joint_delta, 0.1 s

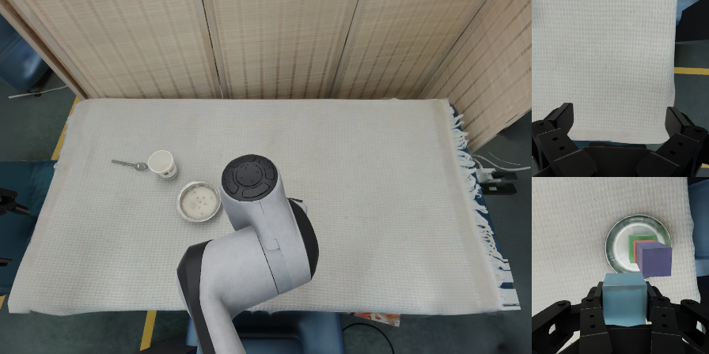R joints 15 -14 13 -146 4 133 78, 380 -44 215, 0 -1 -100, -99 13 0, 33. L joints 10 -36 16 -149 9 114 63, 322 414 318, 2 -2 -100, -100 -3 -2, 85. Camera 240 -74 858, 40 3 -91, 7 -100 0

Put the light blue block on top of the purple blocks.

R515441498436519504481467
